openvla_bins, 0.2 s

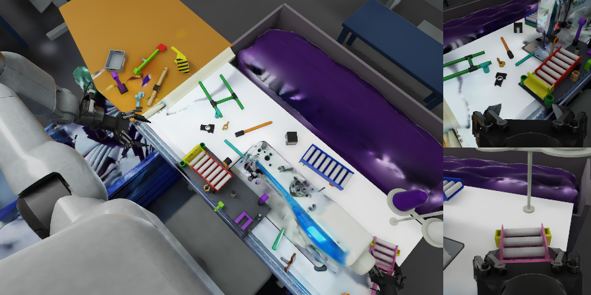R 561 383 1015, 31 -49 82, 92 37 -13, 80. L -255 -48 1015, 74 22 64, 2 94 -34, 89. Camera 1086, 0 -34 -94

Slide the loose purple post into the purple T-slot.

128 126 121 128 128 128 113 108 107 98 145 113 161 137
